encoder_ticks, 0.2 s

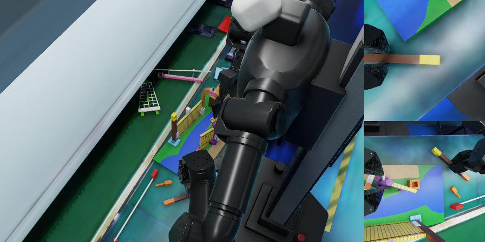R joints -18 -43 49 -157 -56 89 -11, 161 -11 161, 10 50 -86, 98 -18 1, 20. L joints 20 72 -44 -135 -58 22 -61, 144 258 14, 3 -1 -100, -73 69 -3, 14. Camera -68 731 1265, 26 -50 -83, -89 -46 0
1843,1554,2609,263,1410,3058,1920,20,2271,2864,1552,517,1387,2303,1350,14

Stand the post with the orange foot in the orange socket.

1843,1554,2609,263,1410,3058,1920,20,2267,2904,1580,462,1442,2317,1336,0
